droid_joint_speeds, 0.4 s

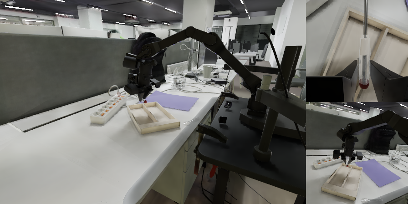R joints 19 139 116 -55 10 33, 498 138 86, 24 -10 -96, -27 -96 3, 13. Camera 52 753 341, 49 -80 -34, -85 -52 0

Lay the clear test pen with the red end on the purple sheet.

[-0.30, -0.24, -0.30, 0.01, -0.12, -0.29, 1.00]
